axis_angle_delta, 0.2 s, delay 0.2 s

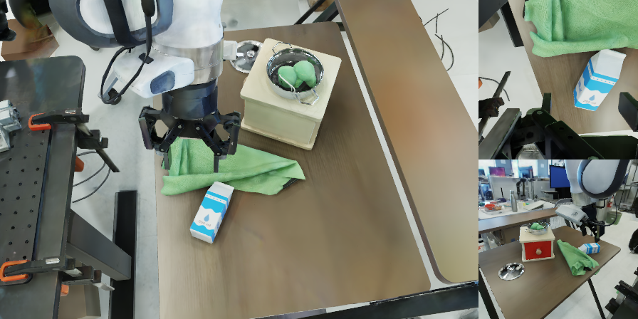R 556 21 110, -7 -34 -94, 99 -12 -4, 72. Camera 613 -237 624, 3 46 -89, 100 -6 0

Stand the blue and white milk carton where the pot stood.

position: 2.7 -4.9 -1.7; rotation: -0.28 -0.03 -0.96 19.4; gripper: 7.2
